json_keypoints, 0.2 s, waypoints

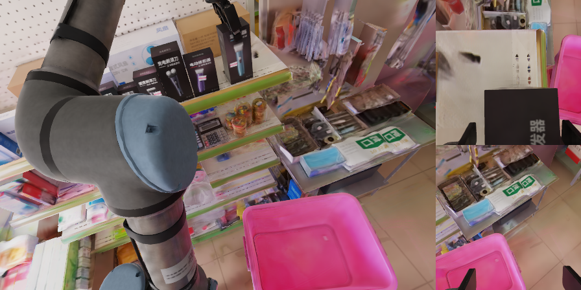R 378 -357 142, 49 -1 -87, 2 -100 2, 88. L 690 214 150, 15 -21 -97, -80 -60 0, 88. Camera 71 3 468, 53 31 -79, 31 -94 -16
{"right": {"points": [318.8, -355.9, 246.4, 377.0, -302.9, 141.0, 379.1, -410.5, 143.1]}, "left": {"points": [672.0, 238.5, 266.0, 647.1, 181.7, 150.1, 733.2, 246.2, 149.8]}}

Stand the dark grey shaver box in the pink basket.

{"left": {"points": [672.2, 238.8, 266.0, 663.2, 193.9, 150.0, 717.3, 234.4, 149.9]}}
